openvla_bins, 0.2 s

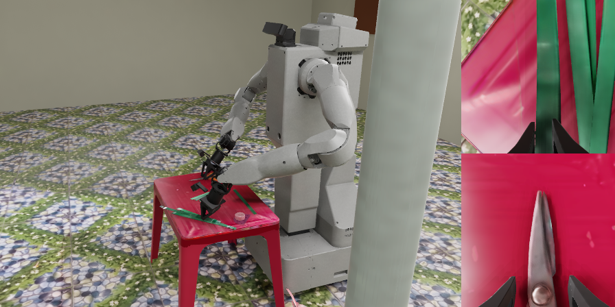R -134 115 2172, -58 82 1, -36 -26 90, 39. L -106 253 1715, -43 78 45, 50 -21 84, 13. Camera 870, 0 -94 -34

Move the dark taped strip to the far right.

127 128 128 128 128 129 116 128 128 128 128 128 128 15
